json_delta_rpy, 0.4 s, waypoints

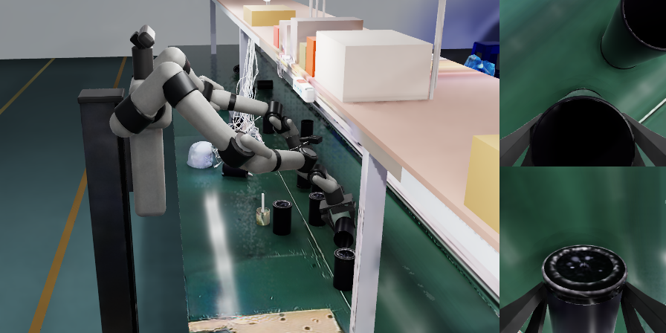R 584 -111 49, 32 -9 -94, 90 -29 34, 61. L 555 322 85, 37 -30 -88, -63 -77 0, 62. Camera 78 -1743 863, 12 93 -34, 99 -13 0

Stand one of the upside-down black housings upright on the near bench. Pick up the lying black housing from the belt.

{"right": {"position": {"x": -32.4, "y": -23.8, "z": 34.6}, "rotation": {"roll": 19.4, "pitch": -6.4, "yaw": -1.3}, "grip": 0.40}, "left": {"position": {"x": -66.8, "y": -47.7, "z": 42.2}, "rotation": {"roll": -21.7, "pitch": 4.6, "yaw": -1.3}, "grip": 0.40}}
